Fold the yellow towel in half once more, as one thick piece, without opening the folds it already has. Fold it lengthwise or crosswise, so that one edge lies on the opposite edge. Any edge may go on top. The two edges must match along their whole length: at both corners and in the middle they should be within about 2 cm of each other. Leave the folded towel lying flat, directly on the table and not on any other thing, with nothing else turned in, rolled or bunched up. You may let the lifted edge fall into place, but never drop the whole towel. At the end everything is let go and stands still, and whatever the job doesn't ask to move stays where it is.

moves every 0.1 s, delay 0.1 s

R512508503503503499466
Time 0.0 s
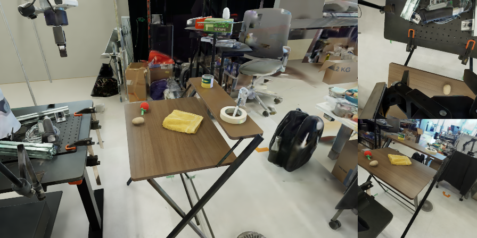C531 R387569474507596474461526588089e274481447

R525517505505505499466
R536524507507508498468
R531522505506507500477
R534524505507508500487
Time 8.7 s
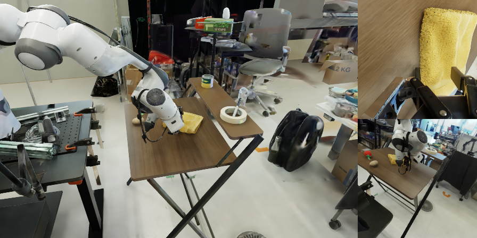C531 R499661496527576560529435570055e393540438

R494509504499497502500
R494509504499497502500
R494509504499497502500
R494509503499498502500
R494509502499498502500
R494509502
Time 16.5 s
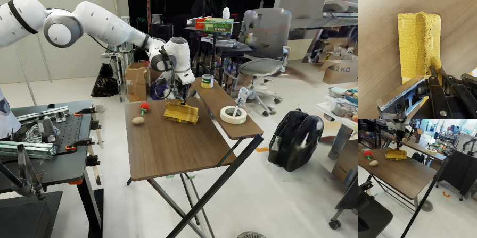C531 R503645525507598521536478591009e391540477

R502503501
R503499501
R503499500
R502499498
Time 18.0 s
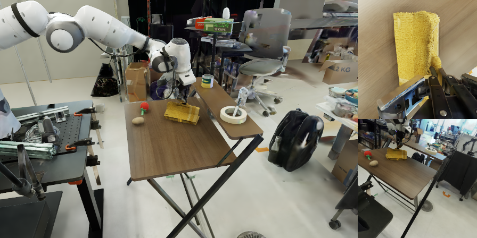C531 R505646527509597522537476590009e392544477

R502500514512499496491
R501500511510499496491
R500500509508499497491
R499500507506499498491
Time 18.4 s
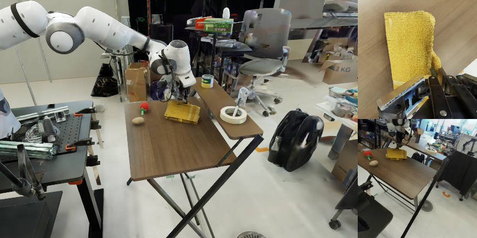C531 R507646529512595529536469588009e392544476

R498499507505499498491
R498499507504500498491
R498500506504500498491
R497500504503500499491
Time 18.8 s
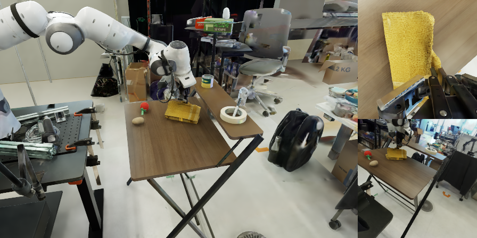C531 R507646530513594531535467587009e392544476

R496500501
R495499499
R496500499
R497500499
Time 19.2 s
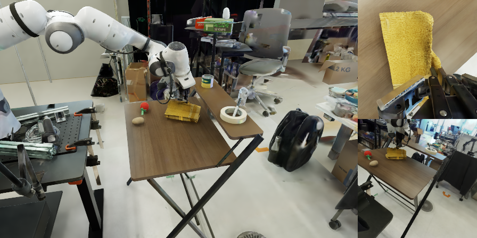C531 R507646531514593533535464587009e392543476

hold
hold
hold
hold
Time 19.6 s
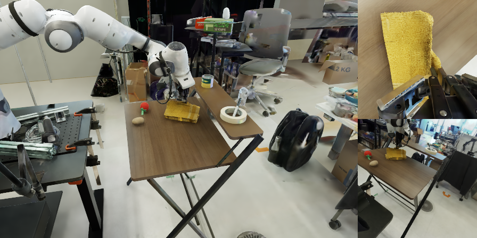C531 R506646531513593533535465587009e392542475

hold
R501499501500500500521
R501499501500500500521
R501499501500500500521
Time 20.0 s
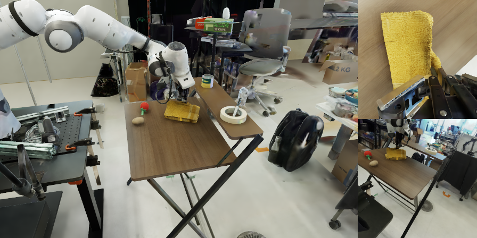C531 R506646531513593533535465587009e392542475

R501499500500500500513
hold
hold
hold
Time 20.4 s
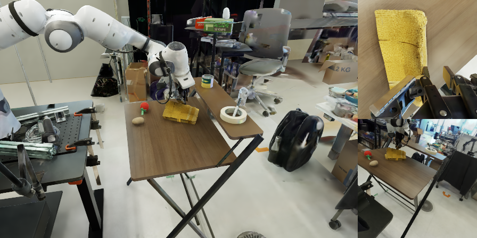C531 R506646531513593533535464587030e392542475

hold
hold
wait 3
R501492500
R501485500
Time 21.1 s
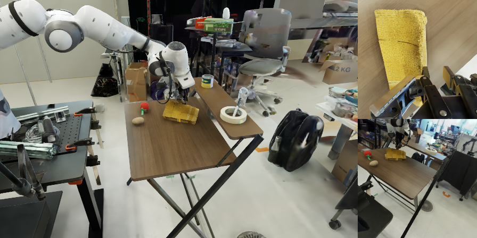C531 R506646531513593533535464587030e392541475

R493468497500500500505
R484454494500500501505
R470446489500500502505
R458444485
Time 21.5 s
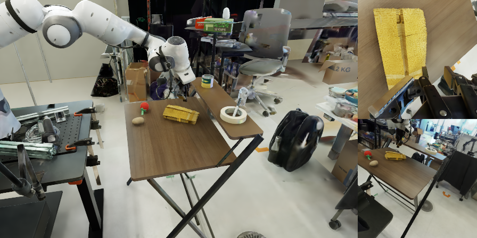C531 R507638531515593534534463586035e391536475

R461460486
R468477489
R477492493
R485501496
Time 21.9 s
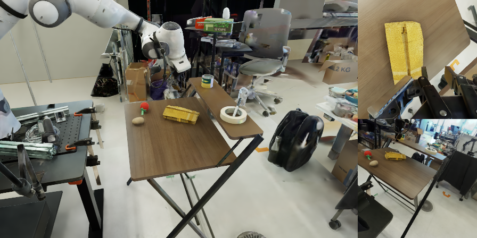C531 R500626528513593533535464586036e387521472

R488507498
R491509499
R495507500
R499504501
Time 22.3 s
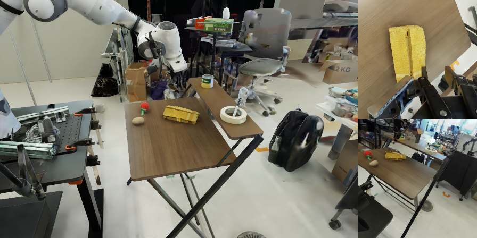C531 R496625527513593533535464587036e385517471

R502500501
R503499501
R503499501
R503499501
R503499501
R503500501
R502500501
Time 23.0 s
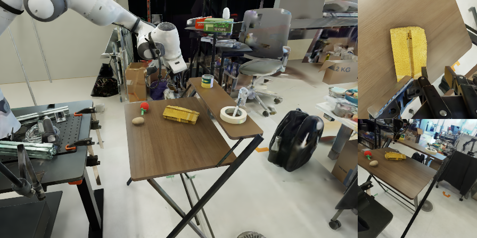C531 R496626527513593533535464587036e385516471

R502501501
R501502501
R501502501
R500502501
R500503501
R500503501
R500502501
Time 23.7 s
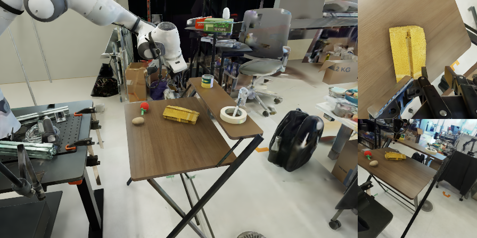C531 R497626527513593533535464586035e385517471

hold
hold
hold
hold
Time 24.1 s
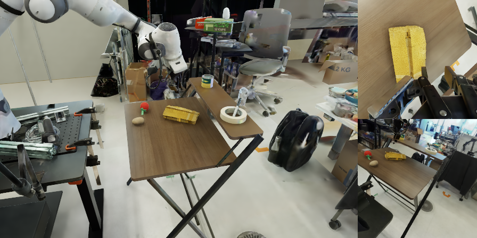C531 R497626528513593534535464586035e386517471

hold
hold
hold
hold
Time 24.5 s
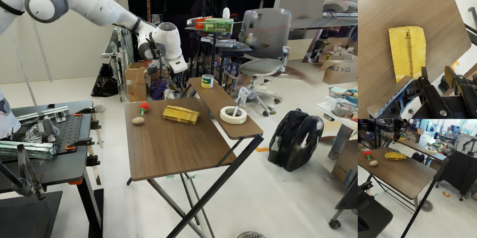C531 R497626528513593534535464586035e386517471

hold
hold
hold
hold
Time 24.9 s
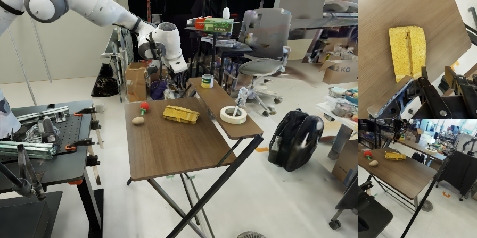C531 R497626528513593534535464586035e386517471

hold
hold
hold
hold
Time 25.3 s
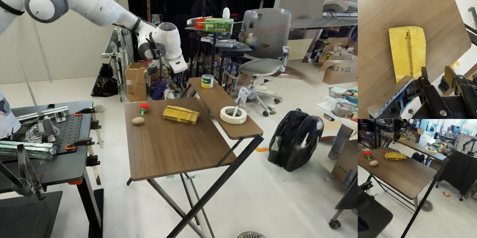C531 R497626528513593534535464586035e386517471

hold
hold
hold
hold
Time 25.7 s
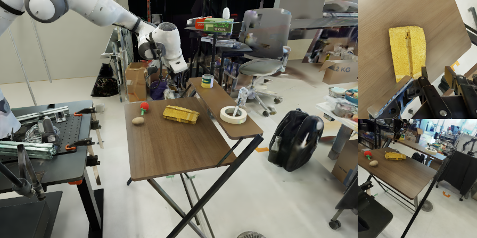C531 R497626528513593534535464586035e386517471

done
